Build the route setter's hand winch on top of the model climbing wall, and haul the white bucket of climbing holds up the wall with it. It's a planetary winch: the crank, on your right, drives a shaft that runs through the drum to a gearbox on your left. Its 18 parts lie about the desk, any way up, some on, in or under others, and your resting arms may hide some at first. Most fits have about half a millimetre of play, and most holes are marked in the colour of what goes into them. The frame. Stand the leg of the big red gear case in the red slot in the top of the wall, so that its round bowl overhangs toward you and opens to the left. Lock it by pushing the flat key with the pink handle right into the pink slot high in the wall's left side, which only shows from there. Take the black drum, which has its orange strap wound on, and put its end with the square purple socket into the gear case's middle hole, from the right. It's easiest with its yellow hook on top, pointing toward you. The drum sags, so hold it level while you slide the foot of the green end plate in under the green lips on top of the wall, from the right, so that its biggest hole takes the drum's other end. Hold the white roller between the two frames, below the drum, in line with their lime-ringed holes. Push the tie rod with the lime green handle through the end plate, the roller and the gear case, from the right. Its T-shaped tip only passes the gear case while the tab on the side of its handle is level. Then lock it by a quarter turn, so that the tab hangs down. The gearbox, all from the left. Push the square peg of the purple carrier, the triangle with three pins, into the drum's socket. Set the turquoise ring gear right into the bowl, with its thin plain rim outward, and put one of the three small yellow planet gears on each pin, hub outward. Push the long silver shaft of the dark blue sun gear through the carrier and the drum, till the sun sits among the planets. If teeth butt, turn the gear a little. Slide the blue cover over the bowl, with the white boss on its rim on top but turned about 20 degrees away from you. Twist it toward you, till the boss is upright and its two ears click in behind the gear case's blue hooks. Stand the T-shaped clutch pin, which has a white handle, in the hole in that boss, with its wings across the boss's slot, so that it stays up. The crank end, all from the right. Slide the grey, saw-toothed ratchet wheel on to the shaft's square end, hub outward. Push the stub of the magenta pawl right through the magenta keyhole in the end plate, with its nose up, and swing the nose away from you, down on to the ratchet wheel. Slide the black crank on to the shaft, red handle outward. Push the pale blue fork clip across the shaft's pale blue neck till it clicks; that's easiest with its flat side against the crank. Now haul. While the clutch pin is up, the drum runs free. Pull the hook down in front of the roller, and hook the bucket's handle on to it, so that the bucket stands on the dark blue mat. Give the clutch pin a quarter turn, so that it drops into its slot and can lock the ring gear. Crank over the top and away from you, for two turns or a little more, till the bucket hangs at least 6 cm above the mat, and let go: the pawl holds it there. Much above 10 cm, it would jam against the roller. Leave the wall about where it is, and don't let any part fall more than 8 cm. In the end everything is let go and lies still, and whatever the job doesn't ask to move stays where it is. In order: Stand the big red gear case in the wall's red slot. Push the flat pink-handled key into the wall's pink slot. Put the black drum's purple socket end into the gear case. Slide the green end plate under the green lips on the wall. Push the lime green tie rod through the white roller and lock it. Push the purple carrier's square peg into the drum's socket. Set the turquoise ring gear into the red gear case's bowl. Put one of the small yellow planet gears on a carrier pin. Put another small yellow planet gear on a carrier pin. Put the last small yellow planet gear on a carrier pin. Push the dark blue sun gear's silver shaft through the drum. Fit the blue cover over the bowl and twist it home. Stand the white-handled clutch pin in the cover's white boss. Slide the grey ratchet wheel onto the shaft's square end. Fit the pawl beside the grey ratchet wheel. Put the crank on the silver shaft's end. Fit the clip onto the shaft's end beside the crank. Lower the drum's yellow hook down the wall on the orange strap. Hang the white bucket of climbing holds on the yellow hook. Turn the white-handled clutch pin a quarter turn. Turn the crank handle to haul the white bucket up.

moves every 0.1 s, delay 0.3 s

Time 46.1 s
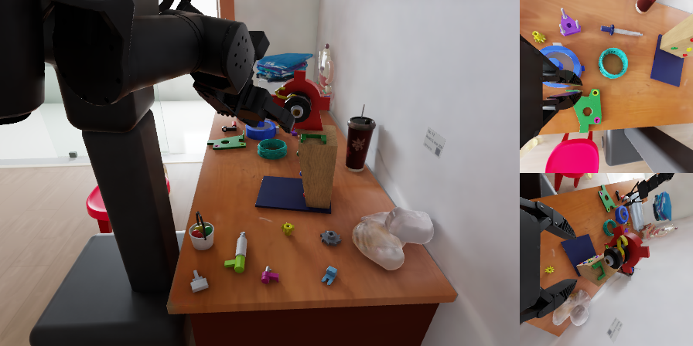C531 R507574421550565557579492440085e442512316 L482615550504595469400502493014e411505573

R456514482520514488500e487527505 L497502500
R467517488514509494500 L498501499
R486512494505504498500 L498501499
R497505498 L498501499
L498501499
